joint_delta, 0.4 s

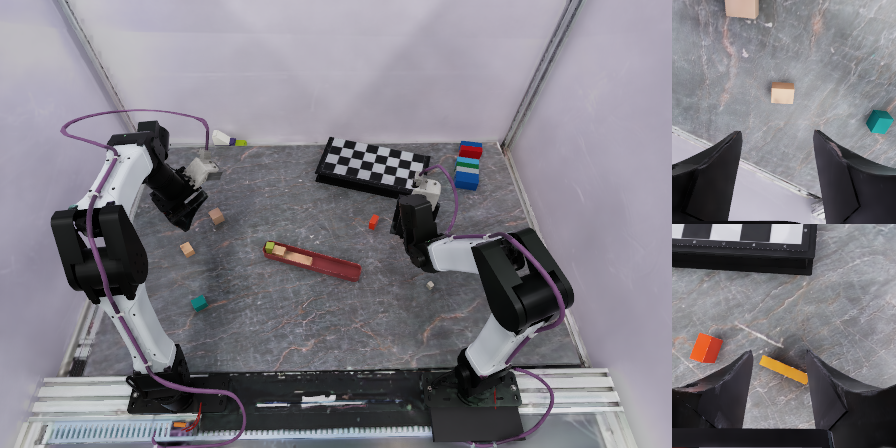R joints 21 94 39 24 26 20, 403 -217 69, 87 -13 -48, -19 -98 -8, 47. L joints 6 110 96 -68 11 56, 376 341 129, 16 -19 -97, -77 -64 -1, 59. Camera -189 -17 906, 57 -1 -82, -2 -100 0

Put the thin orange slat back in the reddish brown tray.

R431496626241265360491 L500500500500500500499
